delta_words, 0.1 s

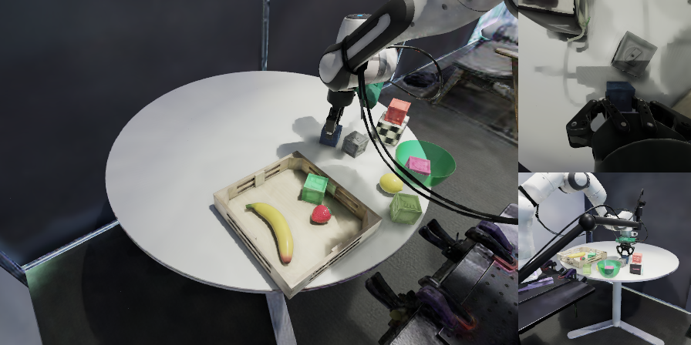R 239 571 759, 0 100 0, -44 0 -90, 48. Camera 608, 1 71 71, 100 -1 0

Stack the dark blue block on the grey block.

R right 2 up 35 near 3 tipaway 0 close 40
